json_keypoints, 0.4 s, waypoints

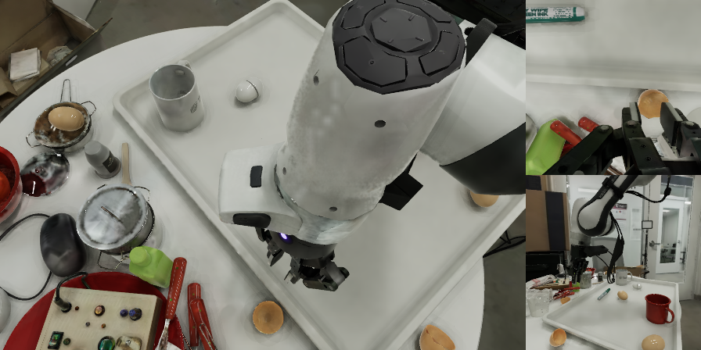R 748 81 121, 17 0 -99, -3 100 0, 26. Camera 841 148 596, -30 -34 -89, -74 67 0
{"arm": {"points": [727.3, 81.0, 238.9, 748.2, 58.1, 120.8, 747.0, 104.2, 120.6]}}

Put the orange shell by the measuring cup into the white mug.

{"arm": {"points": [765.6, 83.4, 199.8, 788.8, 62.9, 81.7, 783.6, 108.4, 81.6]}}
